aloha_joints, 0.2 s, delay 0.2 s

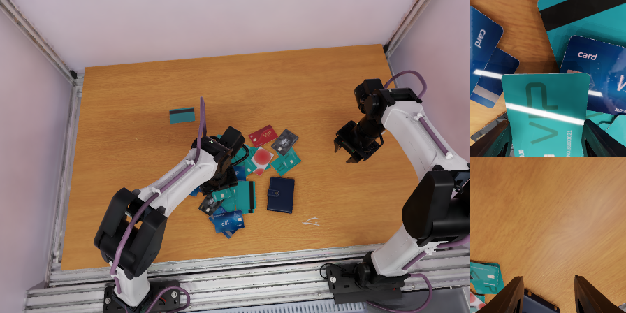R joints -2 108 86 -74 -8 52, 328 -292 93, -11 14 -98, -81 -58 1, 38. L joints -38 116 83 -59 1 -51, 285 75 32, -5 1 -100, 22 -98 -2, 53. Camera 68 32 864, 34 -1 -94, -9 -100 -2
[-0.665, 2.027, 1.447, -1.026, 0.025, -0.893, 0.57, -0.035, 1.886, 1.497, -1.283, -0.138, 0.911, 0.40]

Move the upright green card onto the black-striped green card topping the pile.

[-0.664, 1.969, 1.477, -1.043, 0.018, -0.901, 0.53, -0.035, 1.886, 1.497, -1.283, -0.138, 0.911, 0.40]
